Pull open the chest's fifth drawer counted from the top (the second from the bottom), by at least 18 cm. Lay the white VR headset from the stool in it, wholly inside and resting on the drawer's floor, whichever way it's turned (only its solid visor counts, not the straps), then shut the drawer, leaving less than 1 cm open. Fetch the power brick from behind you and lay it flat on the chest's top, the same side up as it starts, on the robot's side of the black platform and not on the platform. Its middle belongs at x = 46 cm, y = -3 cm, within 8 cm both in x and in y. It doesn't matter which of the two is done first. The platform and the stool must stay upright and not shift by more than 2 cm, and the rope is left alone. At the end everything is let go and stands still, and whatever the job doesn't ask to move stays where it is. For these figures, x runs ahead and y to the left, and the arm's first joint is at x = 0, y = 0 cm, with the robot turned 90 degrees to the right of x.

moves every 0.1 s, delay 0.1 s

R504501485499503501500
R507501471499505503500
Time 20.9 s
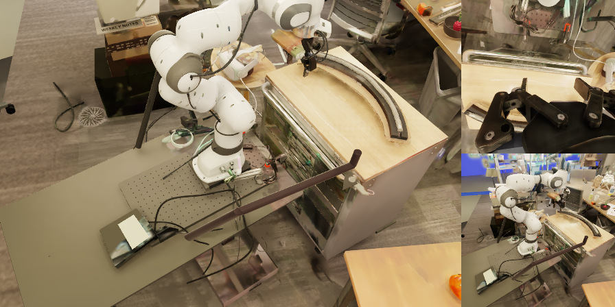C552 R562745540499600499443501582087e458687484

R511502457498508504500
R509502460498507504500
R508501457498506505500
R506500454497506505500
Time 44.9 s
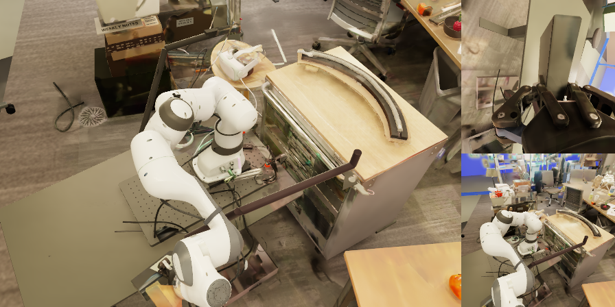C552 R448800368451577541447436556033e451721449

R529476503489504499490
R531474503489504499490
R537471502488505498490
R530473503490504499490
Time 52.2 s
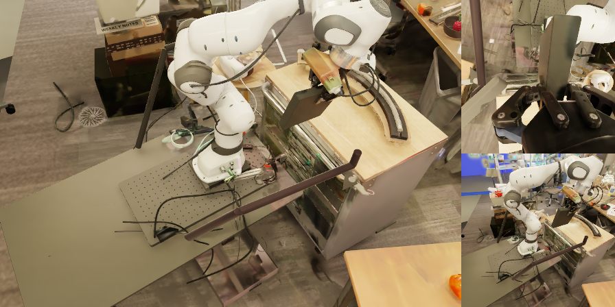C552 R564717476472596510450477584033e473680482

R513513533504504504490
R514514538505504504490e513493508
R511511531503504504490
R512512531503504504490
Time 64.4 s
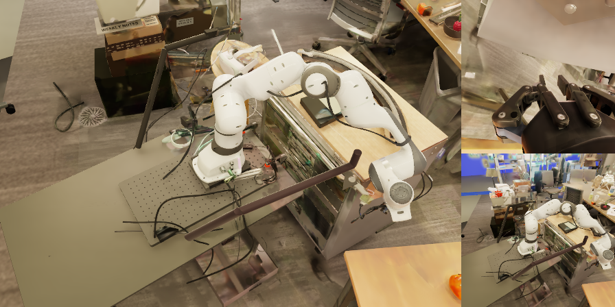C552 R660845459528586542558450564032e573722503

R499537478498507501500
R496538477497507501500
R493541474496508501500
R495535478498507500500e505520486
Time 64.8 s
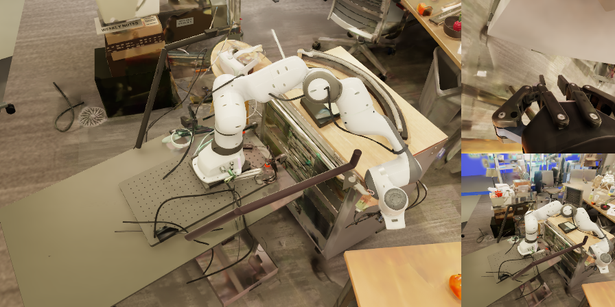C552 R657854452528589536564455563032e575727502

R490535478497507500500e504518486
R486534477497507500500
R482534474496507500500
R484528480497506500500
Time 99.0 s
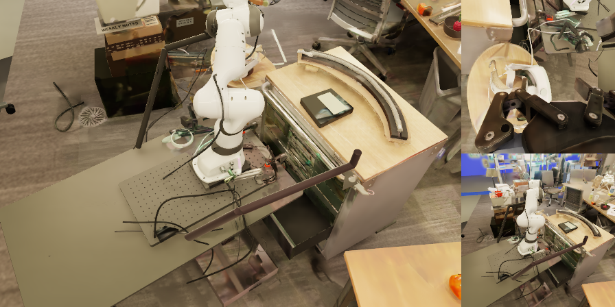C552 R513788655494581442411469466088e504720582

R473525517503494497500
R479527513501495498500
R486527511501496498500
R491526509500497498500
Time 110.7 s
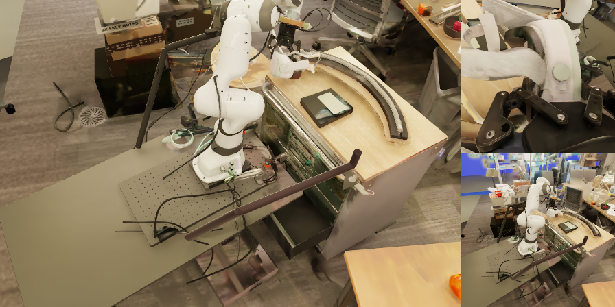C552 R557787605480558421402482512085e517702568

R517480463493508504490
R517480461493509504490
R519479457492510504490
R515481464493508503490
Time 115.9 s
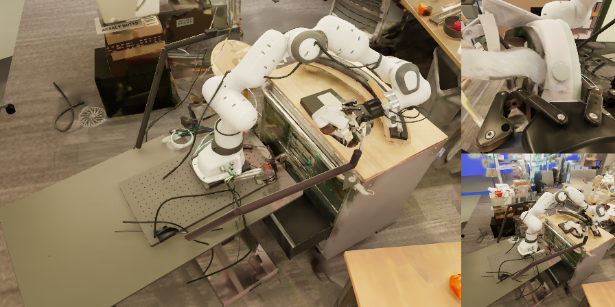C552 R597772501407524473473504596086e561710535

hold
hold
hold
hold
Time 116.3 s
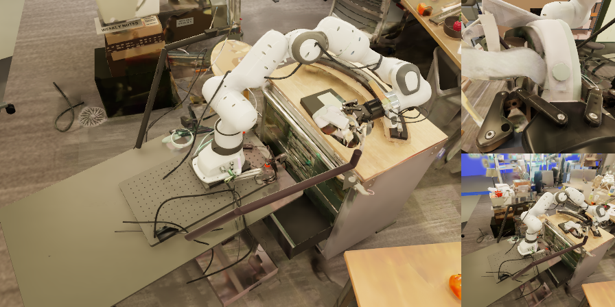C552 R598773500406523474474504596086e562712535

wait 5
R501505487498504499490
R503510473495508499490
R505517461493512498490
R506519464494512498490
R507524463494512497490
R508526463492512497490
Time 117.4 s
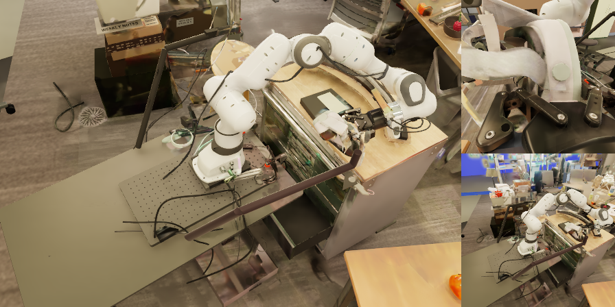C552 R597774491404522482484510598086e565714531

R509528461491512496490
R509525469492509497490
R508527467492509496490
R507529466491509496490
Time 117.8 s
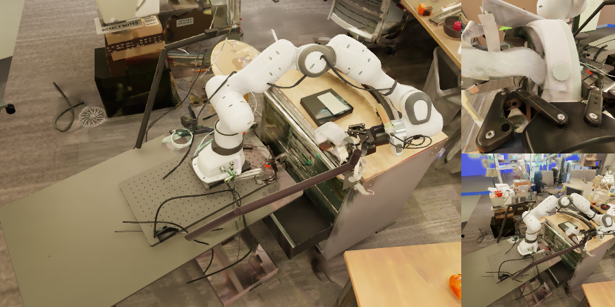C552 R597780480403523492496517598086e570719524

R507531462490510495490
R506527468492509496490
R503530467492509496490
R501534468491509497490
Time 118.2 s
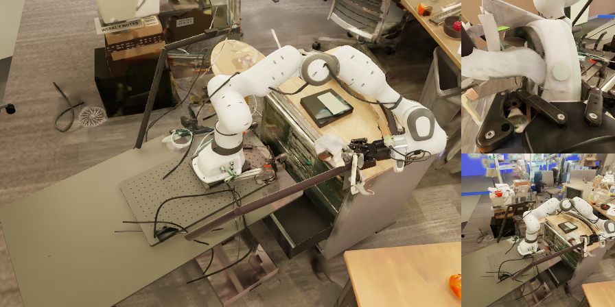C552 R597786470403525499506525597086e573725518

R500538466490509496490
R501533472492507497490e508519478
R497533470490508497490e507518477
R494532468488510498490
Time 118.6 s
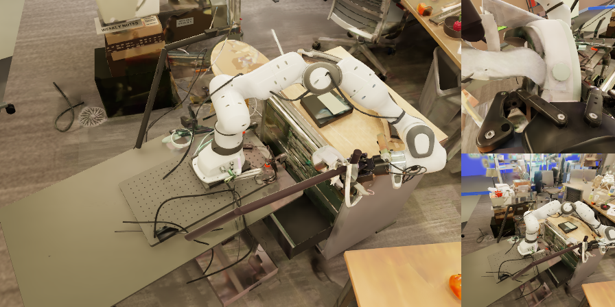C552 R596794461404527506515533593086e576729512

R492533468487511497490
R492533468484513497490
R492533468480514497490
R497538476478515496490
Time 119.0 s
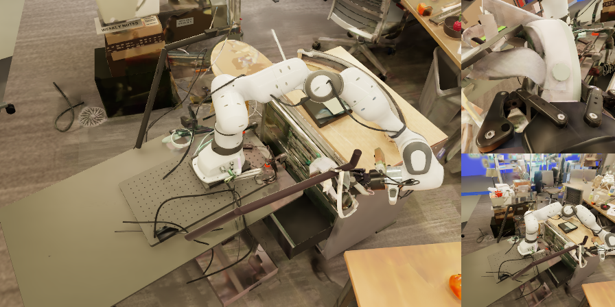C552 R593802453405529513526544586086e577733507

R501544482477516495490
R504550488478517493490
R506553489478518491490
R505554487480518490490
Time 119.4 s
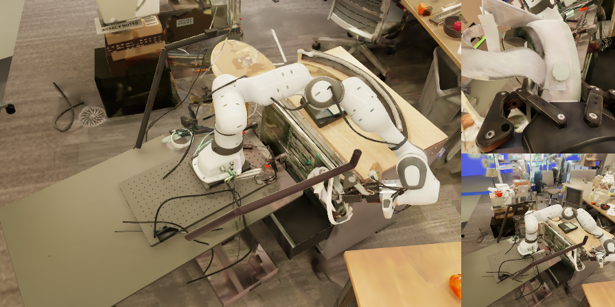C552 R592813448410537522541559569086e578737502

R502554485482518489490
R499541487486515491490e499499492
R497541489488514491490e499497495
R497543491488514491490
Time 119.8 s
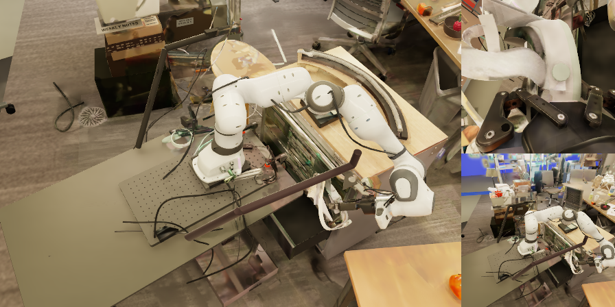C552 R593828445417549528556565551086e578741500

R498546495489514490490
R496549496488514490490
R493552497488514490490
R491553497488514491490
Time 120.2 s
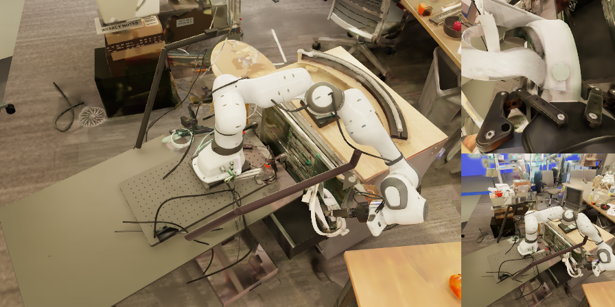C552 R594840442426559531567565537086e578741500

R491539499491511493490
R486538498490511493490
R483539497489512492490
R480542496488513491490e499491510
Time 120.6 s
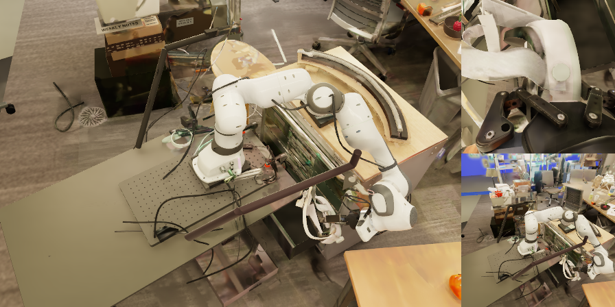C552 R592852442433567533574562524086e578743501

R468538495488514491490e498485511
R459532494488515490490
R455524495489516490490
R452516498490514491490
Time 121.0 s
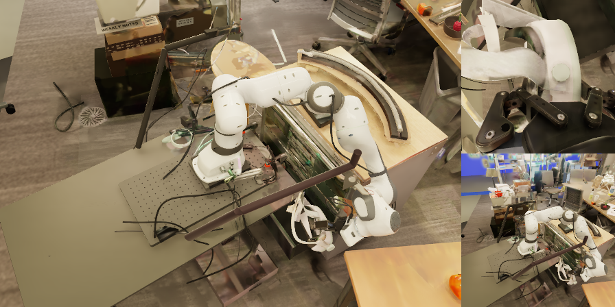C552 R585865439442575532581558508086e579743504

R450511500490511492490
R449509502491509493490
R457505503493506494490
R456507502494504496490
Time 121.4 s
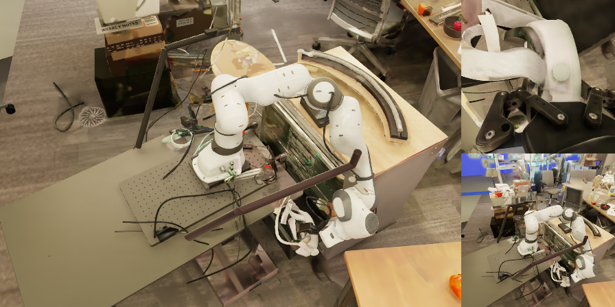C552 R572870437450581531584554494085e578741507

R455510500494503497490
R452514497494503497490
R458511497495502498490e498490496
R455512493495502499490e499494493
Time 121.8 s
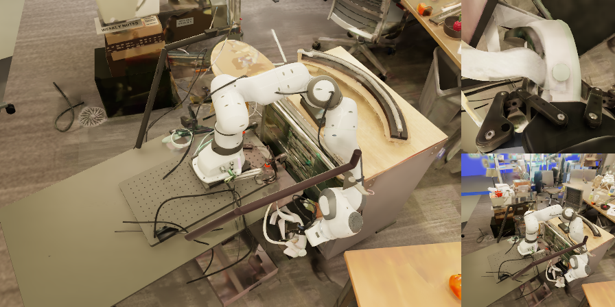C552 R562874438451583529584553488085e578741509

R454513490495502499490
R450515488496502499490
R456513488496502499490
R454515486496501501490
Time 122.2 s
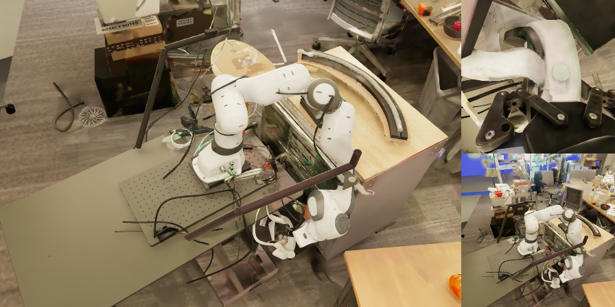C552 R552879437451583528583554485085e579742507

R452518484495500503490
R449521483495500504490
R455518484495500504490
R455522484495499505490
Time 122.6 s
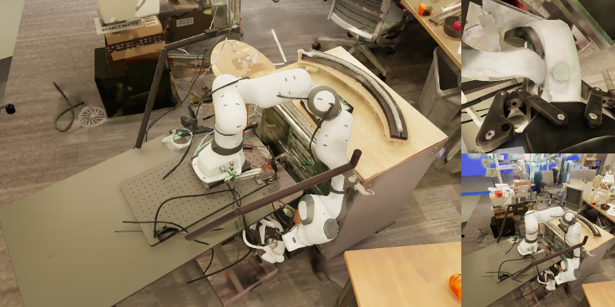C552 R541884435449582527581556482085e579747504

R457526483495498507490
R456531481495498508490
R463527482495498507490e498529482
R466532484496499508490e497531478
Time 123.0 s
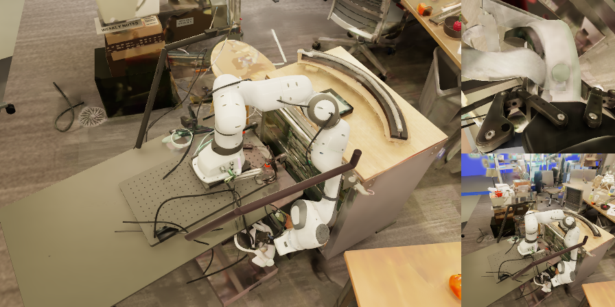C552 R532891434444579526577561482085e579755501

R469536488497499508490
R471540490499499509490
R474533489498499508490
R480535495500500507490e492525472
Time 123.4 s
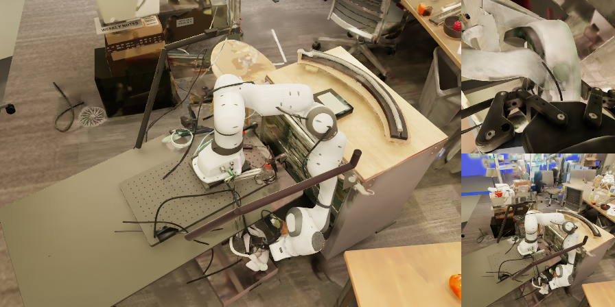C552 R526902434440575527574565483085e578763496

R487536502503500505490e490521468
R494539508505502504490
R496531504504502502490
R497529509506503502490
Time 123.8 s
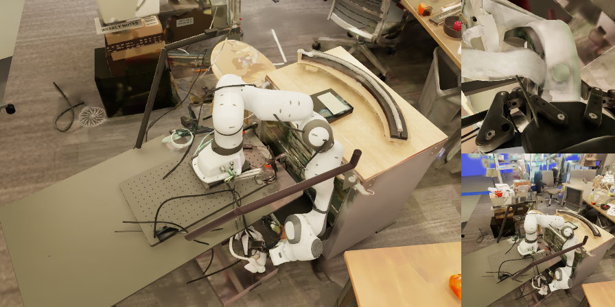C552 R526913437437571530571569486085e575771490

R497527517509504502490e486513464
R499530525512505501490e483514460
R497523520510505501490
R496521523513507500490
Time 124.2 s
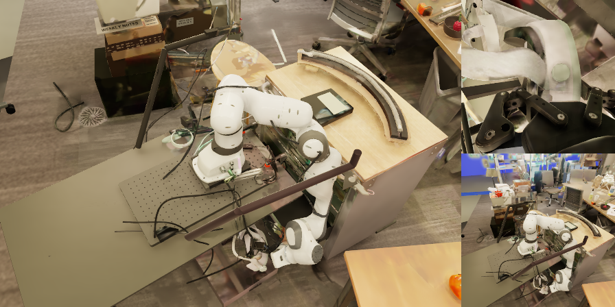C552 R529921444438568539571570491085e572775483

R492518526514508500490
R491517529515508500490e479514463
R489515529515507500490e477513463
R488512526514506500490
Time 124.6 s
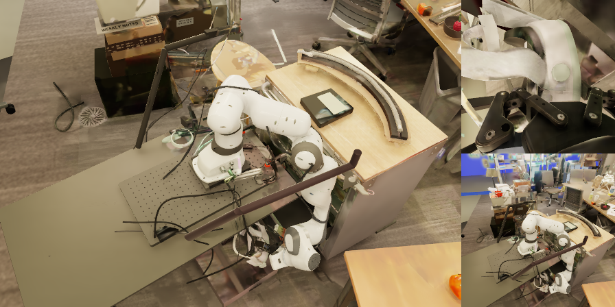C552 R530927452443564552572569495085e568778475

R488508522512507500490
R489506519510505501490
R489504517509504501490e483508478
R489503515508502501490e485505480
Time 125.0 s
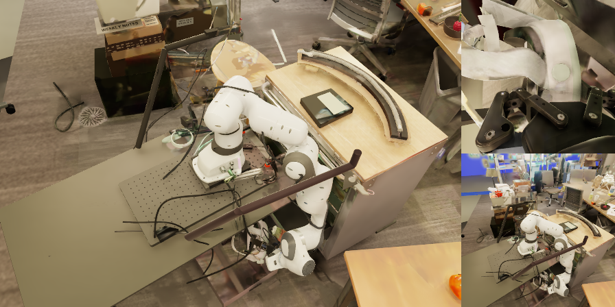C552 R530929458447558562573568499085e563781467

R489495512513505500490
R490487510518509499490
R490488506516508499490
R491493504511506499490e478506477
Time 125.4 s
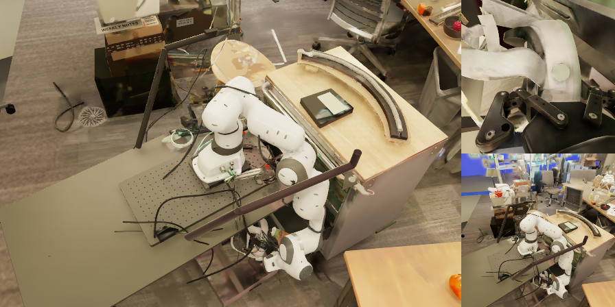C552 R530928461450551570574567503085e558783462

R491499504506502499490
R491501508504500500490
R492501510503499501490
R492500510503499501490
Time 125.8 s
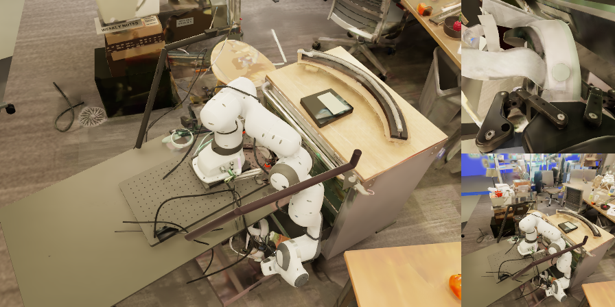C552 R529927460454548575575566504085e554784457

R492500507
R493499504
R496499501
R499498499
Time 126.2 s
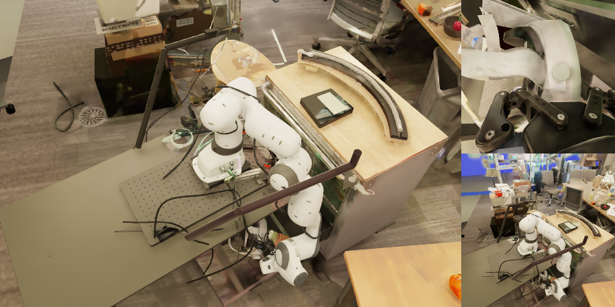C552 R527927462453546575574567506085e554784457

R500498498
R501498499
R501498499
R501498499
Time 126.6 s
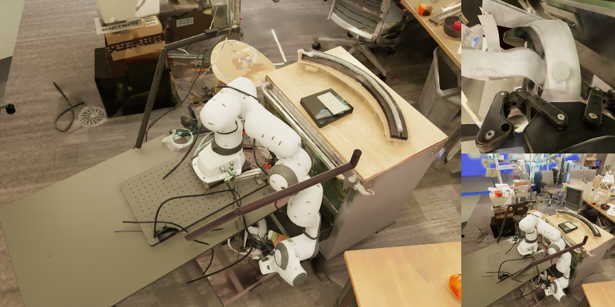C552 R527927462453546575574567505085e553784457

R502498500
R501498500
R501498500
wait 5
R504486503507503497490
R509472504514506494490
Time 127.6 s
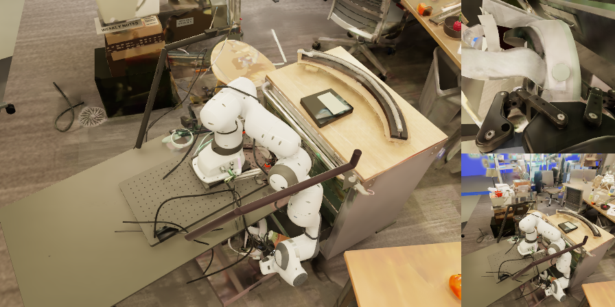C552 R527927462453546576575566506085e553784456

R517462508520508491490
R524458509523510489490
R531456515524511489490e474494473
R536456521524511490490e476498478
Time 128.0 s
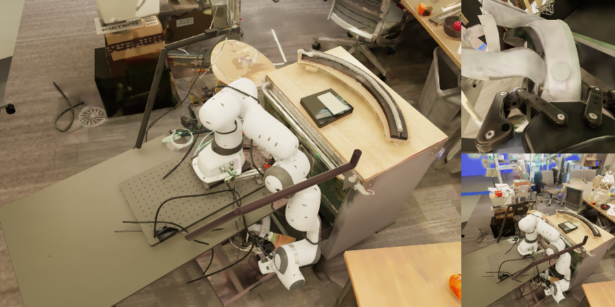C552 R531915465462533587580558513085e550781452

R542455528523510492490
R546454533523508493490
R545463534518505494490
R543473534514503495490
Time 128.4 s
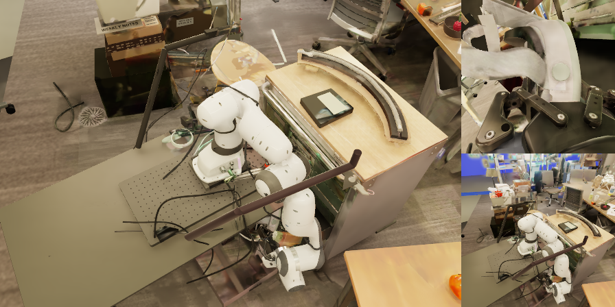C552 R543900472474513596587547517085e545779447

R540481533510502495490
R530489525507502497490
R532495525504502497490
R535500527502502497490
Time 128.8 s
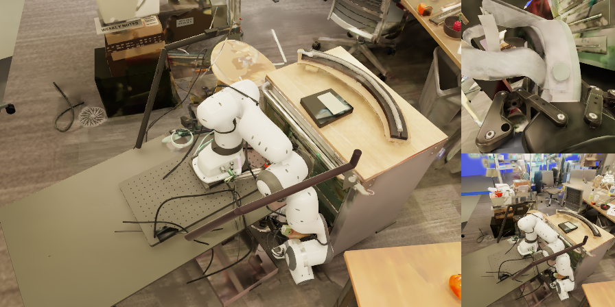C552 R553893480475504597590539521085e546778448

R541502531501503496490
R535504527500502497490
R537513525497501495490
R538521523494501493490
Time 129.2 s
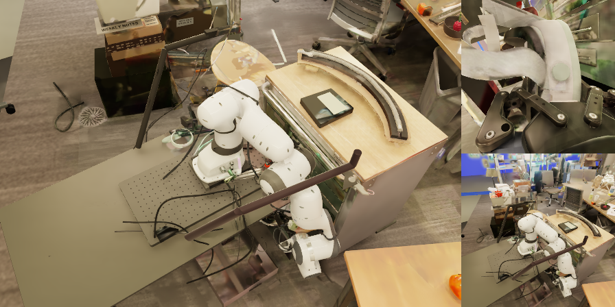C552 R563891487476502597592534522085e549778450

R543527523492501491490
R539537517489500487490
R533546511486499484490
R523542507488499487490
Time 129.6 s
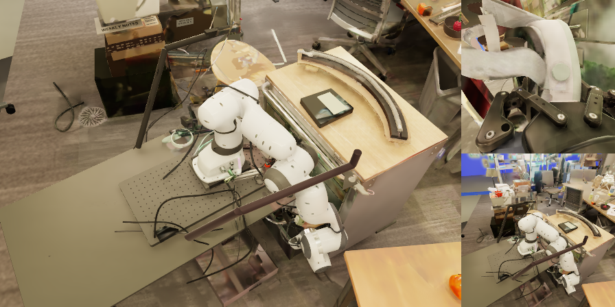C552 R573897491475512596594526521085e552778453

R516545503486499487490
R512550501484500486490
R509542502487501489490
R508542509486501488490
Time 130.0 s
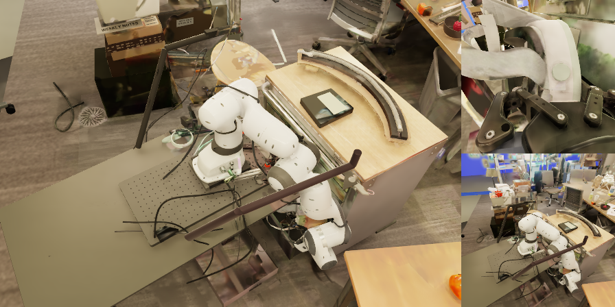C552 R577909490475530592597515522085e555778455

R509542514485501486490
R510547518481501484490
R508544520481501485490
R504533518484500489490
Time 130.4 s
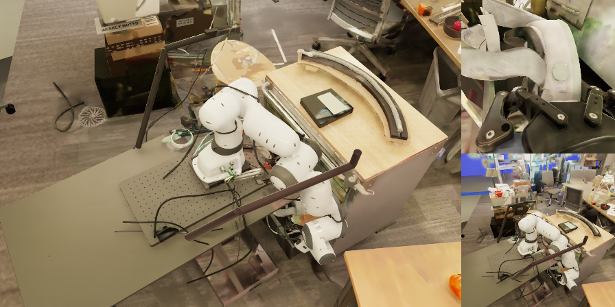C552 R580922492480547586598503521085e557778457

R499527514485500491490
R497523509486500492490
R496521505487500493490
R495518504488500495490
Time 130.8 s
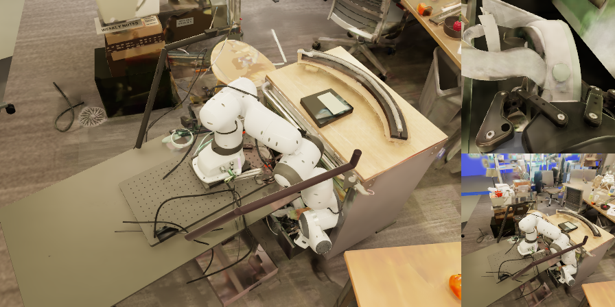C552 R581930496484560578597495523085e559777460

R495513503490501497490
R496512502493502498490
R497511502495502500490
R498511501497502500490e506504511
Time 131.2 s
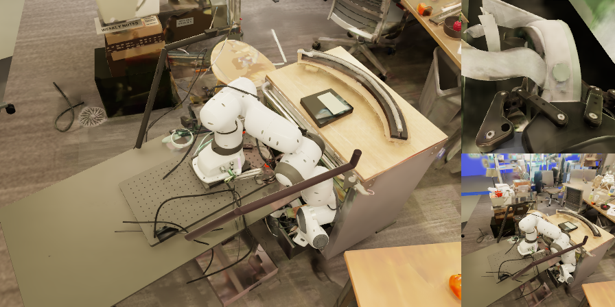C552 R580934497485566574596493525085e560776461

R499513500497503500490
R498516500497502501490
R497518499497502501490
R497517499497502501514
